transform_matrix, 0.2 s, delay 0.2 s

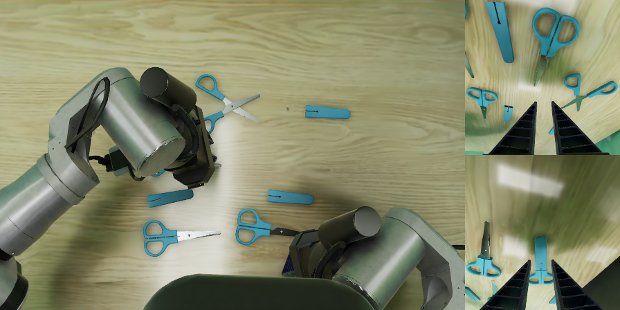R 162 -94 24, -6 25 -97, -97 -25 0, 31. L 357 33 54, 6 -25 -97, 97 25 0, 23. Camera 137 -8 1136, 19 1 -98, 3 -100 0
right matrix: 0.247 -0.967 -0.062 0.162 -0.934 -0.255 0.252 -0.094 -0.260 -0.005 -0.966 0.024; gripper: 0.031
left matrix: -0.243 0.968 0.062 0.357 0.936 0.251 -0.246 0.033 -0.253 -0.002 -0.967 0.054; gripper: 0.023

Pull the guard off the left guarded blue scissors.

right matrix: 0.249 -0.966 -0.064 0.162 -0.933 -0.258 0.253 -0.093 -0.261 -0.003 -0.965 0.013; gripper: 0.032
left matrix: -0.242 0.968 0.063 0.357 0.936 0.250 -0.247 0.033 -0.254 -0.001 -0.967 0.054; gripper: 0.022
